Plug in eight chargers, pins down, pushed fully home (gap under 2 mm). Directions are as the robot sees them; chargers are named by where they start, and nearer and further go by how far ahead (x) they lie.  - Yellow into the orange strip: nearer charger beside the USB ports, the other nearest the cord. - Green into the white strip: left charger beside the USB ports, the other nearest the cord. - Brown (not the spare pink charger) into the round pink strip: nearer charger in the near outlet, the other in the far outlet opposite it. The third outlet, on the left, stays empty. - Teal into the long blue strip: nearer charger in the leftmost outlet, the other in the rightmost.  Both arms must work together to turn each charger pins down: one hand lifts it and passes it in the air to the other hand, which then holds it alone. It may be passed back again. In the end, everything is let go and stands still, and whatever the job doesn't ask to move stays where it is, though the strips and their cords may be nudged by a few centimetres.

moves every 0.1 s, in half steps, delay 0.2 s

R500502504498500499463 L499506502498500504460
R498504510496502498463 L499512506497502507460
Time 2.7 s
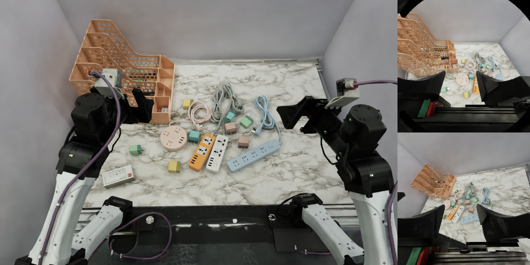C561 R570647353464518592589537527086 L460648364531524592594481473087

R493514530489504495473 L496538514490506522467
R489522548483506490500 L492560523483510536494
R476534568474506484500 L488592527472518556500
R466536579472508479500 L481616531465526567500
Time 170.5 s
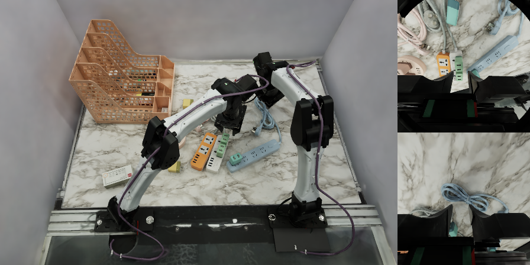C561 R576721411535588532555508417043 L534707372519596519593488464043

L511416505450512422500
R492500499501498498500 L488420541455506416500
R483498499501496498500 L469416567464502411500
R455494493503488493500 L445420583473496415500
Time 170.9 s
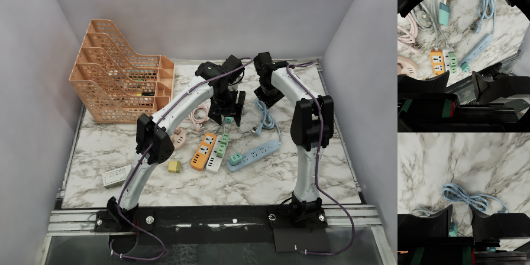C561 R576721411535588532555508417043 L533698375543590502587459473064

R424488489503478488500 L429418588482494419500
R381480477506466481500 L417416585491492423500
R357474468510458478500 L409414579498492427500
R353470457513454475500 L399420568503492431500
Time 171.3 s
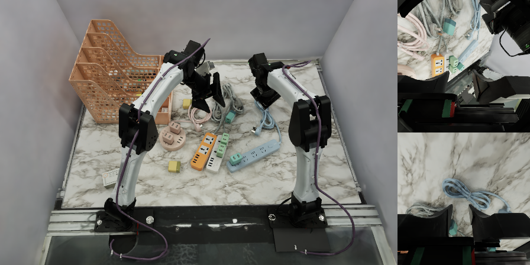C561 R570721409535587534560507420043 L520695390570571494571429495064

R360466451514454474500 L390420564506492434500
R394484458515464476500 L399422548511494441500
R420502468514472478500 L411424536513496447500
R463518485510486483500 L444440516514502460500
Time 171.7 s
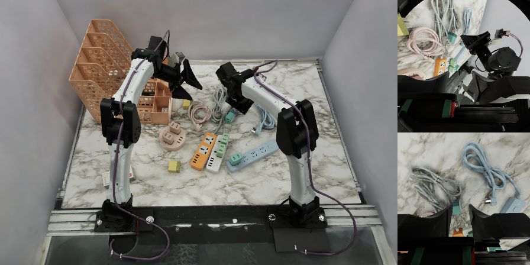C561 R542718400532582548580504440043 L498690406588547503547412509064

R488522501508494488500 L471446502514506469500
R501514512508498493500 L497450492515508476500
R504512511505500494500 L508458488513510482500
R503508508505500494500 L513460486513510486500
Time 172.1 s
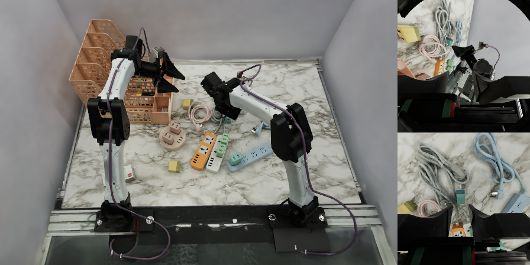C561 R537720398532579552584502445043 L488687410593536508535407510064

R503504508505500494500 L512454488514508489500
R503504508505500494500 L511454490514508489500
R504506506502500495500 L511454490514508489500
R502506505 L509458489511508490500
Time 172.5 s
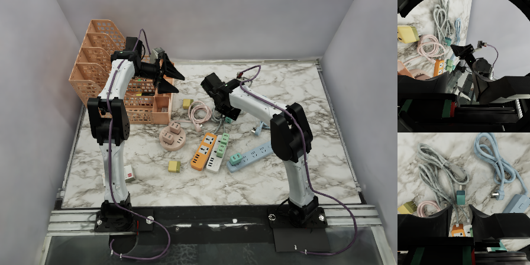C561 R537720398533578553584502445043 L489688410594534507533406510064

R501506503 L507464490512506492500
R499508502 L504472495511504496500
R498508499 L501484498507502499500
R497508501
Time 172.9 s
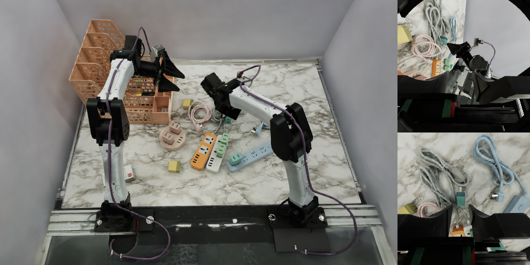C561 R538720399534577554583502445043 L489683409595529506529404505064

R498508499 L499508502
R496508498 L499510502
R496506500 L499510502
R496504500 L499510502
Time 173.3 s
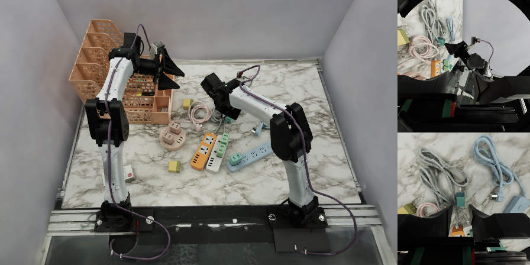C561 R538721399534577554584501445043 L489681409596529506528404502064

L499510502
R497496501 L499510502
R497494501 L500510500
R496494500 L499510502
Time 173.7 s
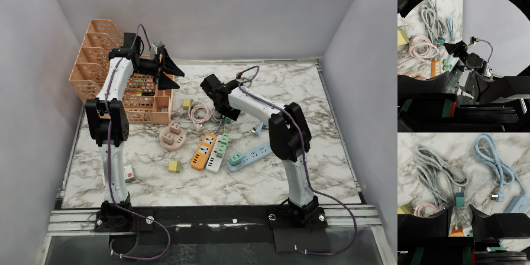C561 R538722399535577553584500445043 L489681409596529506528404502064

R497494501 L499510502
R497494501 L499510502
R499496502 L501508503
R499496502 L501508503
R499496502 L499508502
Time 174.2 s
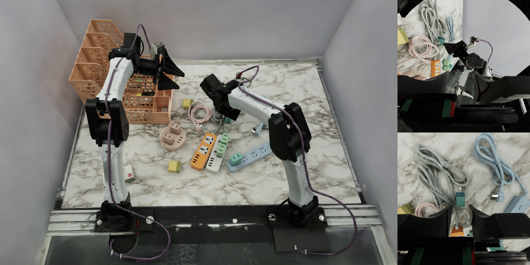C561 R538721399534577554584501445043 L489681409596529506528404503064

L501508503
L499508502
L499508502
L501508503
R499506497 L499508502
R499512497500498500500 L499506502
R500526496 L499506502
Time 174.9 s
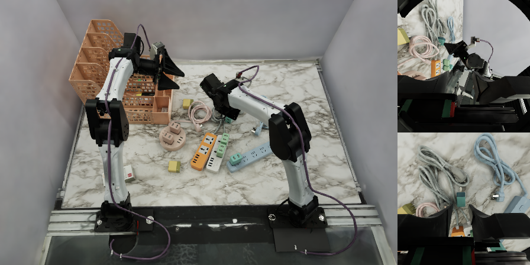C561 R538721399534577554584501445043 L489681409595529506529404503064

R498538495
R501542492
R501542492
R501540494
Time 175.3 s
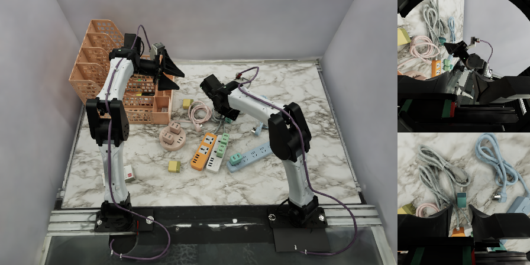C561 R537723399534577555584502445043 L489682409595529506529404503064

R501544492
R502544490
R502544490495498496500
R505546489495498496500
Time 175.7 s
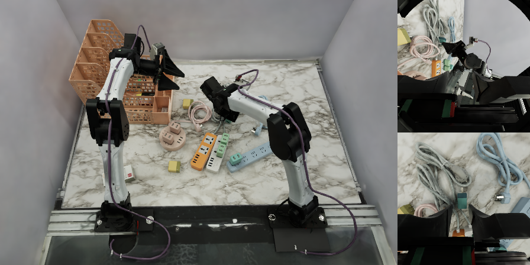C561 R537725400533576556584504445043 L489682409595529506529404503064

R503548488495498496500
R506544487494498495500
R505536489495498496500
R505530489495498496500
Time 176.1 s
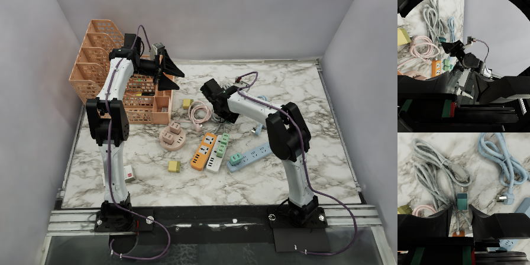C561 R537728400533576556584504446043 L489682409595529506529404503064

R505528489495498496500
R505528489495498496500
R505526489495498496500
R504524491495498496500
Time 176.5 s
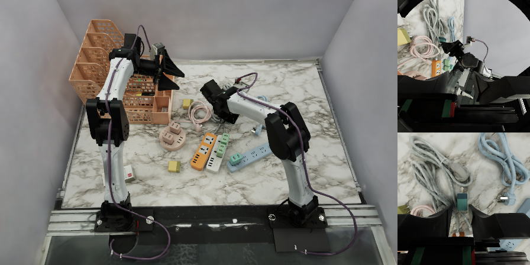C561 R537729400533576556584504446043 L489682409595529506529404503064

R503518493
R502508496
hold
hold
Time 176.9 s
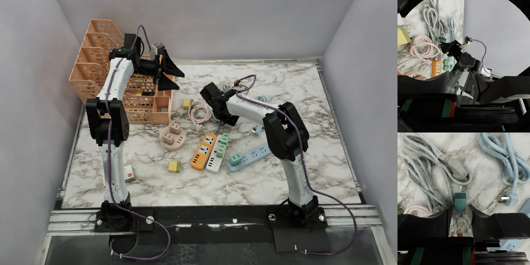C561 R538732398534577555585501447043 L489682409595529506529404503064

hold
R500498500500500500460
R500498500500500500460
R500498500500500500469
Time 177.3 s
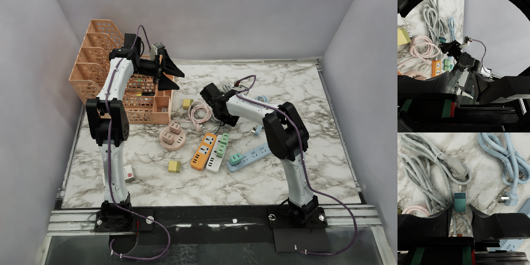C561 R538732398534577555585501447037 L489682409595529506529404504064

R500498500500500500474
R500498500500500500474
R500498500500500500474
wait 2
R500490500
R500482500
R496452500499498502490 L503498499
R491420500498496504490 L505498498
R455382502501478516490 L512494492500506500500
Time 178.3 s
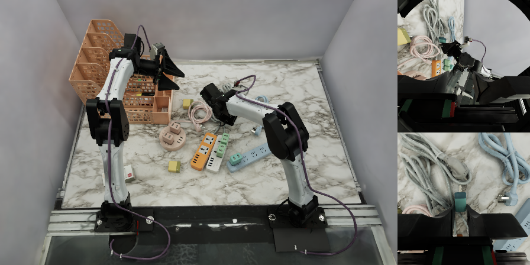C561 R538732398534577554585500447026 L489682409595529506529404504064

R424354498503462528490 L521492488500512500500
R401336486505444537490 L542492475500516500500
R386320479507434543490 L560498466500520500500
R389316474511428543490 L559506463498516499500
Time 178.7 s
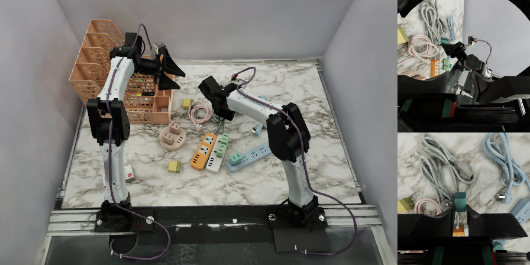C561 R531720398523579557590505458026 L491681409595530504530405503064

R392318471515426540490 L551508470501512498500
R409340467517432534490 L529510485
R420354468518438532490 L517502492
R441384475516454527490 L504484500508498497500
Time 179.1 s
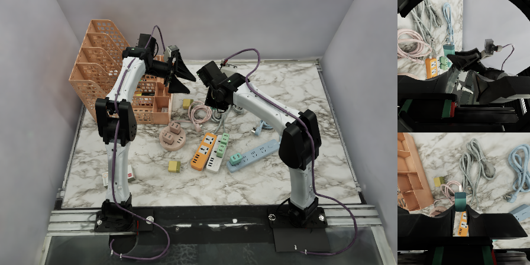C561 R518700395494578562597519484026 L501683403595530495530405504064

R453400487515466525490 L502476501510498498500
R464420497514478522490 L501472498510498498500
R471430500513486519490 L500470496512500499500
R477434503513490519490 L498470495512500499500
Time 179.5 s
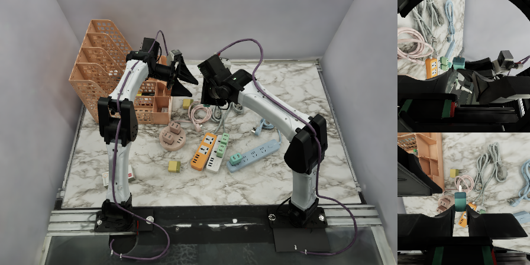C561 R512691391477577560597526504026 L502686403595530494530405506064

R479434503513492519490 L498470495510500498500
R480434506513494519490 L498472495510500498500
R480434506513494519490 L500480496507500499500
R481436507514496517490 L501492498
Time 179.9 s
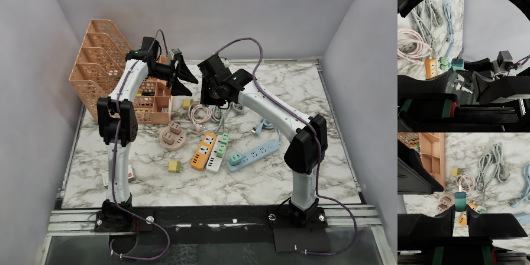C561 R511691390475577559596526507026 L502684403595530495530405504064

R487450505511498514490 L499504502
R494474504506500507490 L499512502
R497500503 L499512502
R497516501 L501512503
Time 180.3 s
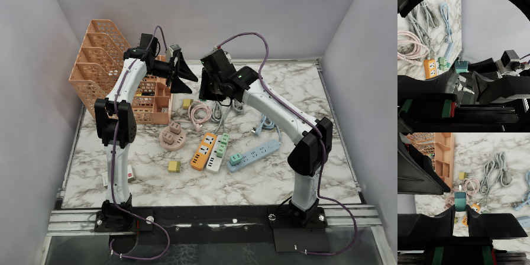C561 R509682391468570563594533511026 L502681403596529496529404500064

R500520500 L501510503
R500520500 L501510503
R500520500 L501510503
R500520500 L501510503
R500520500 L501510503
R502518501 L499510502
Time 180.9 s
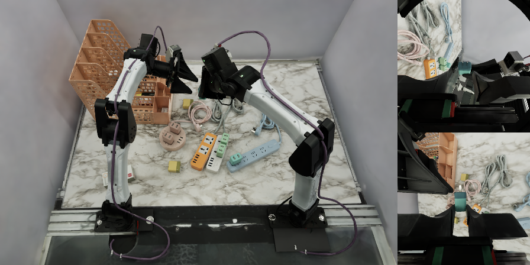C561 R509680391467569564593534511026 L502681403596529496529404500064

R502510501 L499508502
R504504500 L499506502
R505500498
R505500498
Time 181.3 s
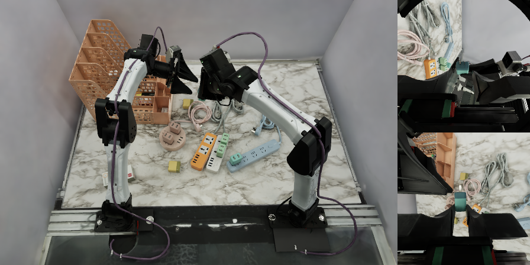C561 R508682391468571563594533511026 L502682403596529496529404501064

R503500499
hold
hold
hold
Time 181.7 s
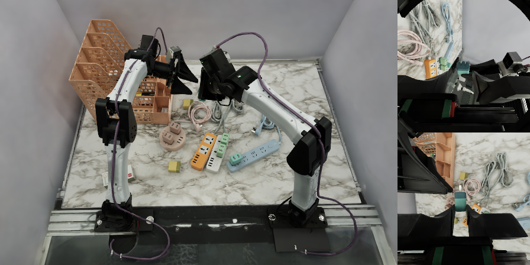C561 R509683391468571563594533511026 L502683403595529495529404502064

L503496499
L504496500
L512496497503500497500
L520496496
L525498494
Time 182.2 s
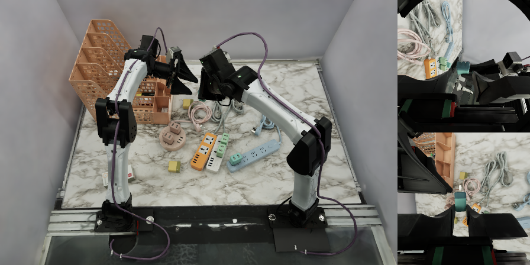C561 R509683391468571562594533511026 L502683403595529495529404503064

L531488490508498497500
L529476489512498497500
L521468492514498498500
R497494503 L520464494515498496500
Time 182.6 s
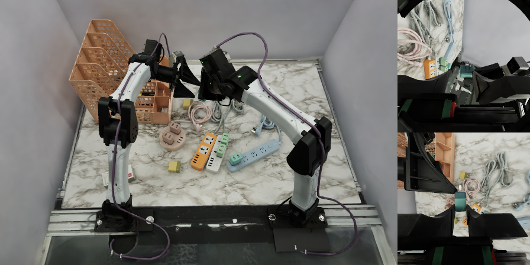C561 R509683391469572562594532510026 L505687402596529494529405507064

R496494505 L521470492514500498500
R496494505 L519476491512498499500
R497494503 L514474493512498499500
R497494503 L511474494512498499500
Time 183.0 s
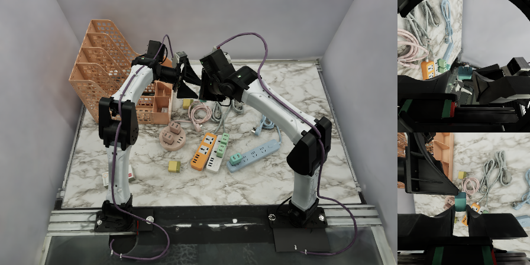C561 R509683391469572562594532510026 L508687402596528495528404505064

R497494503 L507474494512498499500
L504474495512498499500
L502474495511498501500
L501474494509498500500
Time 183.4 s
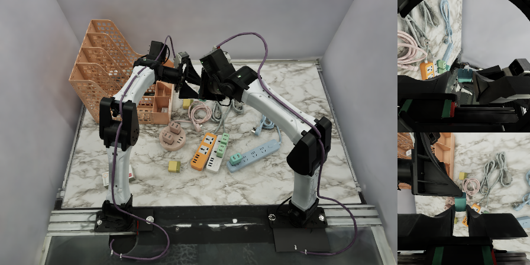C561 R509683391469571563594532510026 L509687402596528495528404505064

L501474494509498500500
L501474494509498500500
L502474495509498500500
L502480496509500500500
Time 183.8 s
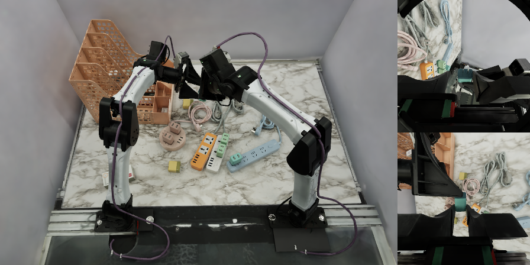C561 R509683391469571563594532510026 L509687401596528496528404505064

L502492501
L499504502
L498510504
L498510504
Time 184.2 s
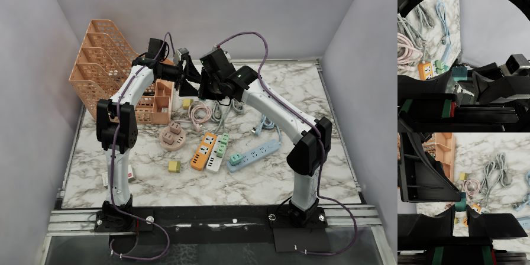C561 R509682391468571563594533510026 L510682401596528497528404500064

L499508502
L499508502
L499508502
L499508502
L499508502
L499508502
L501508503
L501508503
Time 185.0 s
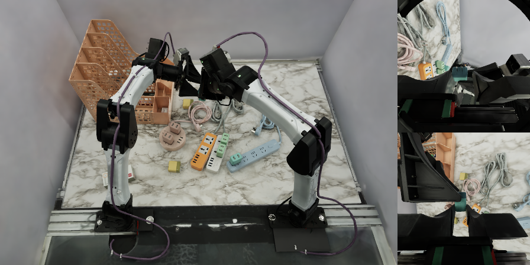C561 R509682391468571563594533511026 L510682401596528497528404499064

L502506501
hold
hold
L500496500
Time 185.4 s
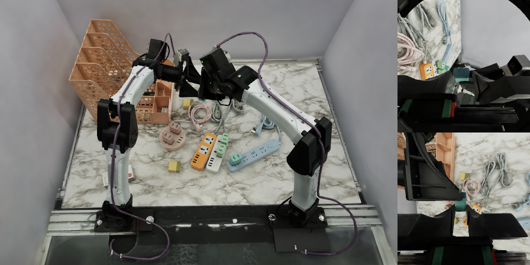C561 R509682391468571563594533511026 L510684401596528497528404501064

L500496500
L500496500501500498460
L500496500501500498460
L500496500501500498460
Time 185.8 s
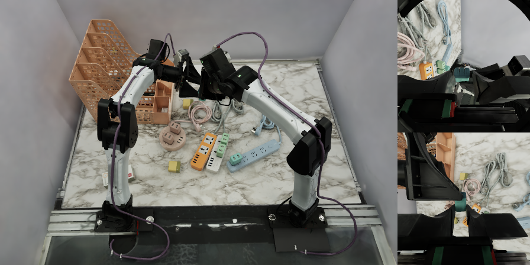C561 R509682391468571563594533511026 L510684401596528497528404501054

L499498502500498500460
L499498502500498500460
L500498500500498500460
hold
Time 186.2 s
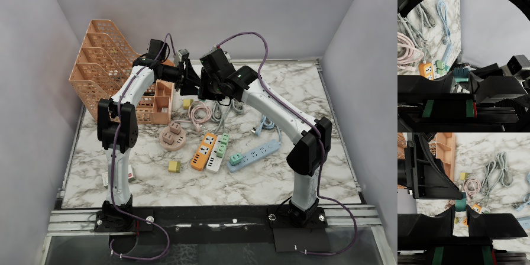C561 R508682391468571563594533511026 L510684401596528496528404501041

hold
R503500499500500500517
R503500499500500500517
R500502500500500500516
L499494497
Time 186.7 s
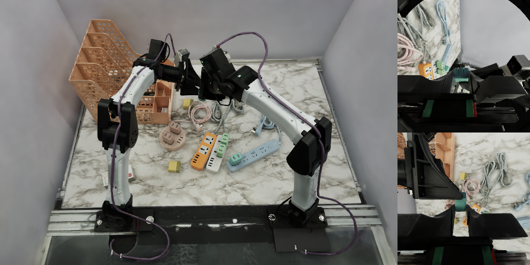C561 R509682391468571563594533511033 L510684401596527497527404501041

L500490496
L500490496
L500488496
L500490496
L500490496
R503494493 L499490493496500500490
R506488487 L499494493490498502490
R515468467501494498500 L496502485470492508490
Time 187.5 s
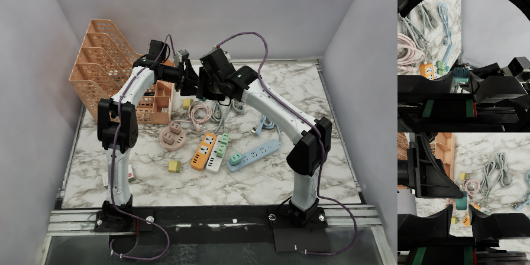C561 R509682391468571563594533511042 L510685401596528498528404501041

R525448445502490495500 L494510480450486513490
R534452430512464479500 L490518469424476522490
R538466423519438463500 L487524461405468529490
R539496430527418446522 L482534452391462536490
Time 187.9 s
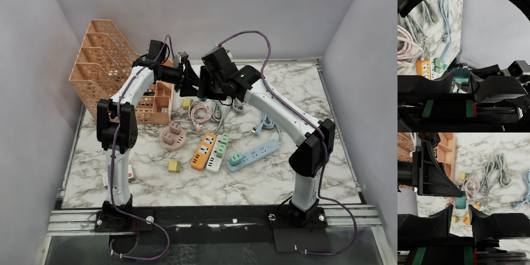C561 R510678389467570564594533513042 L509684399595530497530406513041

R533514442530408439522 L479540449385460540490
R524524456535402437516 L480540453392462539490
R518520466541396439500 L481540456402464537490
R507512475548396443500 L483534464425472530490
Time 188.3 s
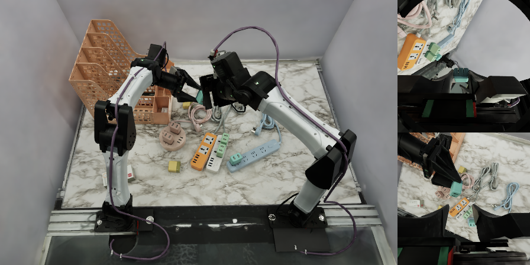C561 R518676378461571558586507550063 L507687393590544496537430561041

R501504478553396447500 L487528470444480523490
R477506498544414461500 L491518481465488515490
R456512515536432470500 L495516487475492511490
R452514524523456484500 L496514489483496508490
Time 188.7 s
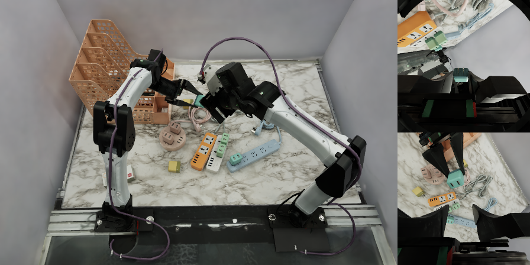C561 R521679375455572553558478578063 L505690389586551492536452580041

R452524522514472489500 L496514489487498505490
R465524515505484494500 L498512490489498506490
R473518507502490496500 L498512490489498504490
R479510503501492498500 L497510492491498505490
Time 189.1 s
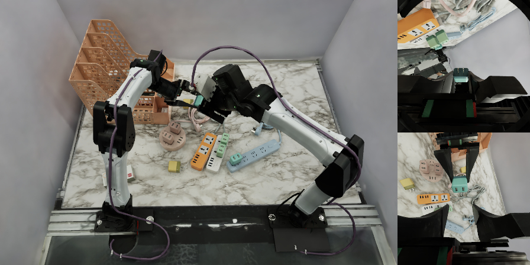C561 R517679377451570552539464585063 L504690388585552492535457583041

R481508502500492500500 L499508493495500502490
R481510502500494500500 L499504497
R481510502500494500500
R484510501
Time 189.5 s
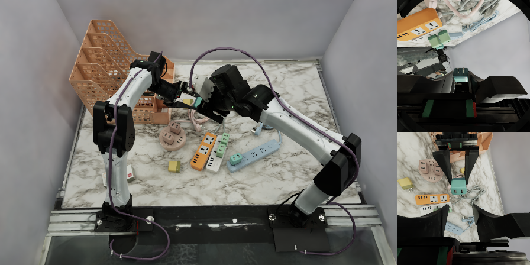C561 R517680378450570552537463585063 L504692387584553490535461585041

R488508501
R494502499
R497496501
R500494500
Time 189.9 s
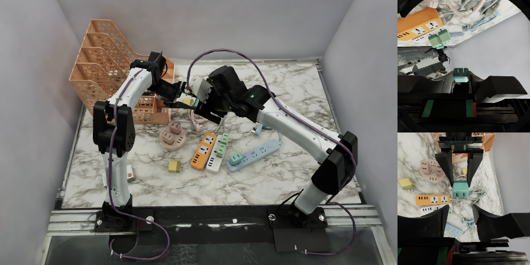C561 R514682378449570550535463586063 L504692387584553490535461585041

R500496500
R500496500
R500496500
R502496501
R502496501
R502496501
R502496501
R502496501
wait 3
R500500500
R497500501
R490504507
R483508512497498501500
R475516517
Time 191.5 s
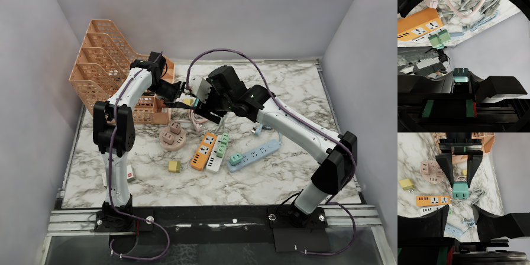C561 R514681378449570550535463586063 L504692387584553490535461585041

R472526518
R475530515
R482526511
R482518510
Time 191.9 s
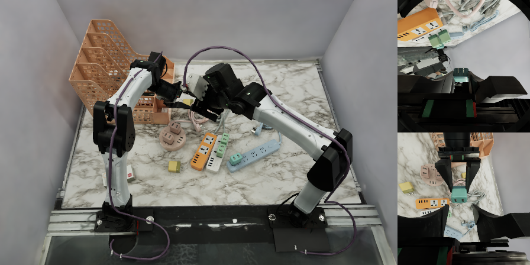C561 R511682381448570550534464587063 L504692387584553490535461585041

R480514511
R477514512
R481516509
R484518506
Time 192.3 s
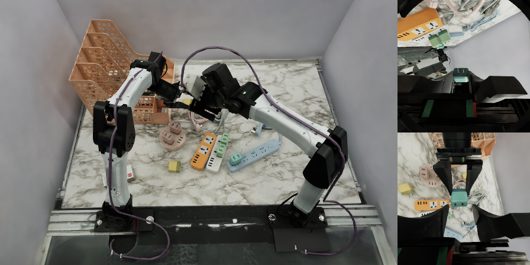C561 R509683382448570550534464587063 L504692387584553490535461585041

R488516503
R489514504
R490512502
R490512502
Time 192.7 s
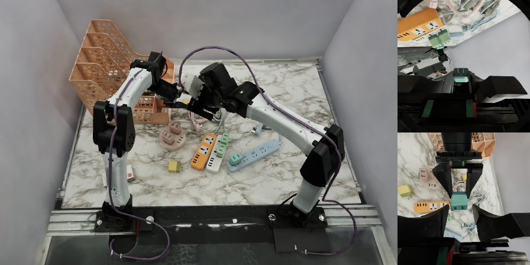C561 R508684383448570550534464587063 L504692387584553490535460585041

R491512500
R491512500
R494512499
R498510499
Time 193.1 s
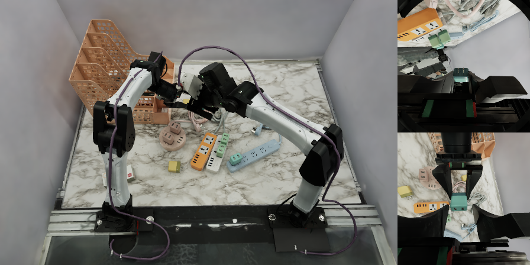C561 R507684383448570549534464587063 L504692387584553490535460585041

hold
hold
hold
hold
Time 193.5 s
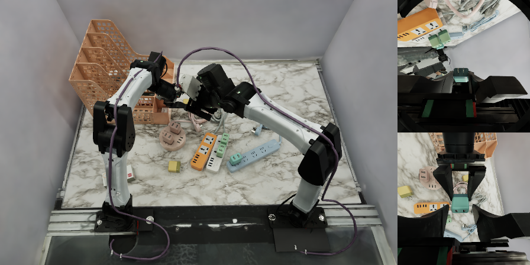C561 R507685383448570549534464587063 L504692387584553490535460585041

R503502499498500499460
R503502499498500499460
R503502499498500499460
R502502501500500500460
